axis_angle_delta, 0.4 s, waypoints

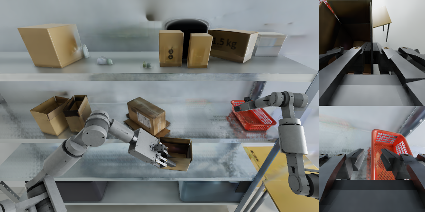R 867 -500 119, 75 -13 -65, 0 -98 21, 40. L 494 -49 108, 8 -69 -72, -97 12 -21, 4. Base. Camera 100 1 652, 83 0 -55, 0 -100 0

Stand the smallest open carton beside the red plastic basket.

right position: 0.0 0.0 0.0; rotation: -0.26 -0.89 -0.38 0.1; gripper: 4.0
left position: -1.9 -1.4 0.0; rotation: -0.26 0.28 -0.92 2.6; gripper: 0.3
